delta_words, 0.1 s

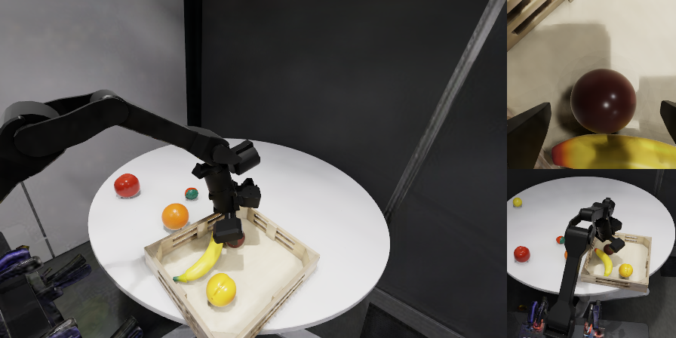R -4 418 445, 28 96 7, 11 4 -99, 78. Camera 475, 5 47 88, 99 -11 0

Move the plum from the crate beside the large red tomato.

R right 7 down 22 away 3 tipaway 0 open 1
